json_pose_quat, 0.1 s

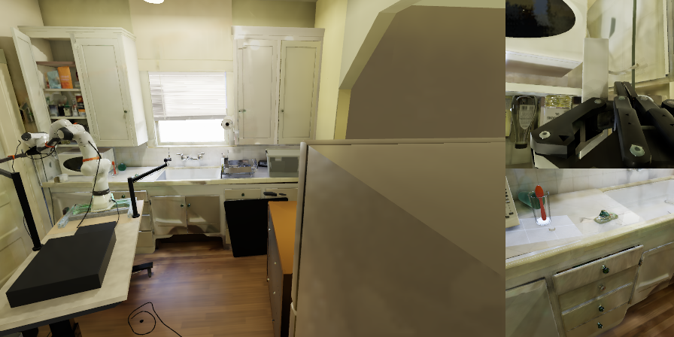R 551 558 573, 86 13 -49, -15 99 -1, 0. Camera -2189 -565 1070, 90 -33 -30, -35 -94 0
{"arm": {"position": [0.551, 0.558, 0.573], "rotation": [0.503, -0.068, 0.861, 0.036], "gripper": 0.000}}

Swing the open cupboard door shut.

{"arm": {"position": [0.566, 0.493, 0.573], "rotation": [0.500, -0.061, 0.863, 0.034]}}
